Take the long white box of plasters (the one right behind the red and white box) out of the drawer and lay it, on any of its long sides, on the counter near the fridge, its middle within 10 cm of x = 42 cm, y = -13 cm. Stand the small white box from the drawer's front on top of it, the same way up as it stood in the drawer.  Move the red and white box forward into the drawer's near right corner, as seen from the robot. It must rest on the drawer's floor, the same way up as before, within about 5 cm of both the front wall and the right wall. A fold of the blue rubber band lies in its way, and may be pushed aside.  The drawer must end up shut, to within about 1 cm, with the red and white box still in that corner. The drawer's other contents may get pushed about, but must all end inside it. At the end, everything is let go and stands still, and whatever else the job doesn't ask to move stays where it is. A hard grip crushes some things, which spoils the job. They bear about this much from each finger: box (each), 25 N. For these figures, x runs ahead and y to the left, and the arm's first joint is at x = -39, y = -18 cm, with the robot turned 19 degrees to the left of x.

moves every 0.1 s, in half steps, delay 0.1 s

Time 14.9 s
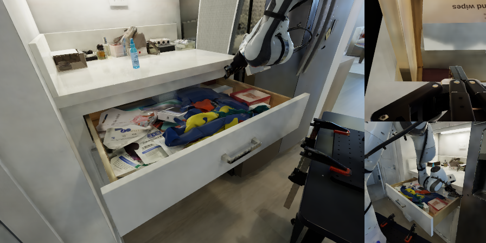C530 R550567479464576553418501443000e611440391

R502502498
R502500498
hold
hold
hold
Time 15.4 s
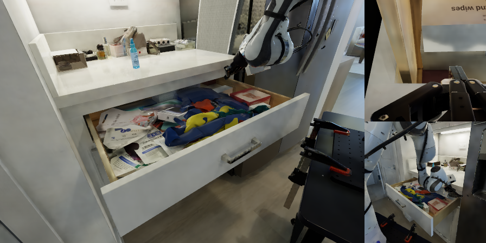C530 R550567479464577553417500444000e611440391

hold
R492510514
R481522530
R470536546
R461550561
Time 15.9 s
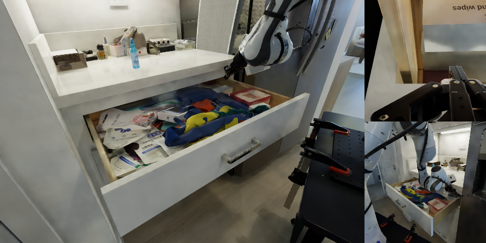C530 R549567480464577552417500444000e611441391

R457560563
R455564564
R462564548
R472560534
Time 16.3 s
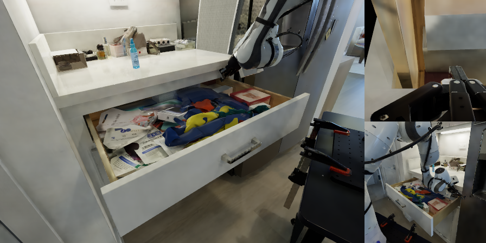C530 R545573488465578552417499444000e608447396

R479556520
R484552513
R488538510
R490526510506500501500
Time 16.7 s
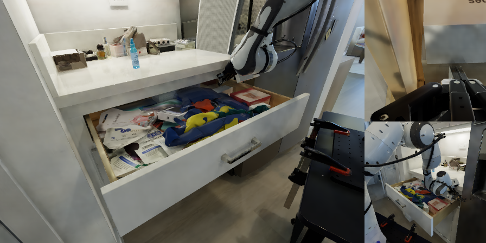C530 R544580490465578551417499444000e606453399

R499516496500500498500
R508512480495500493500
R518512466486500489500
R529514450479500484500
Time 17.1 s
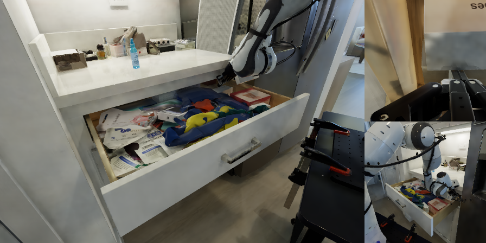C530 R544581490465579550417500444000e606454399

R538518434469500477500
R548518422463502475500
R551516417460502473500
R549510415460502473500
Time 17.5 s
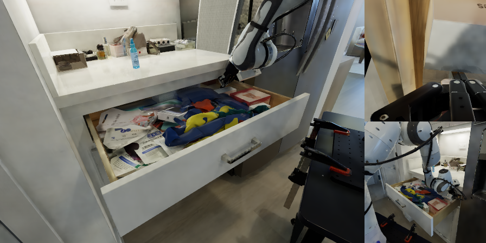C530 R548584484474589538418500443000e605449396

R542504423470502479500
R537500430475502485500
R524500444484502491500
R515502460491502496500
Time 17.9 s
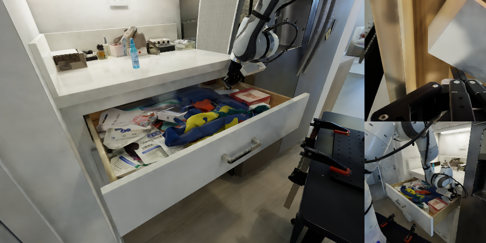C530 R553584477484595525418501443000e605445392

R505474473
R500446478
R497418476496502499500
R495396474
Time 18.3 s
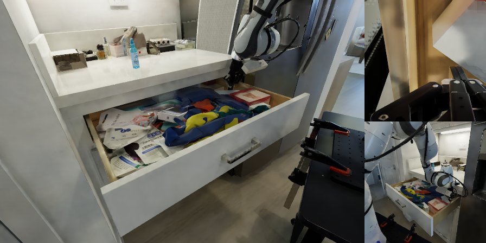C530 R555582475486597522417501444000e606441389

R496410468495486497514
R497436462495470495512
R500466457495450493527
R500486457495436493518
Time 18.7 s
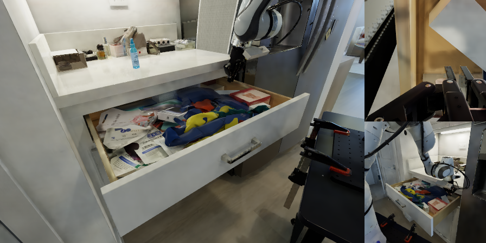C530 R555569473487597519421501439012e610435384

R500498457493428493533
R498500460492424491525
R496498460494422491533
R490494461495422493524
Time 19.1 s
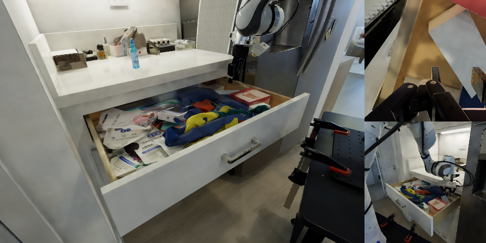C530 R556568468488599510445502416043e614433384

R487492462495422493532
R485492464495422495523
R485492476495444497515
R485494487498464500505
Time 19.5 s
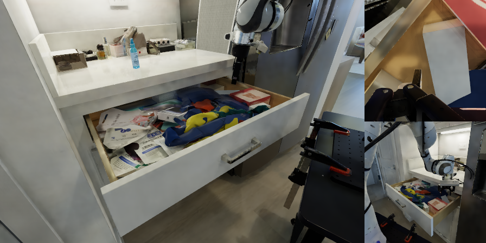C530 R556568463490600503478501402077e616432384

R487496494500480502500
R485498499501488504500
R485498499501492504500
R485498497499492504500
